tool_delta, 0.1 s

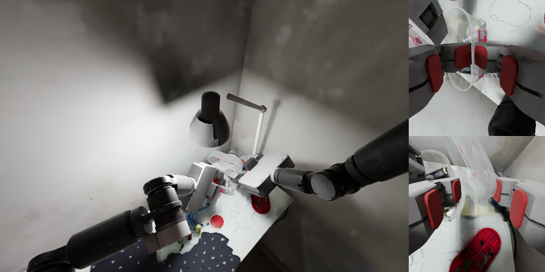R 137 660 461, -28 73 62, 76 -23 61, 60. L 61 702 399, 37 80 46, -41 59 -69, 7. Base. Camera 757, 1 72 69, 100 -1 0

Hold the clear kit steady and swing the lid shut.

R499497498501500497499 L500500500500500500499 B500500500
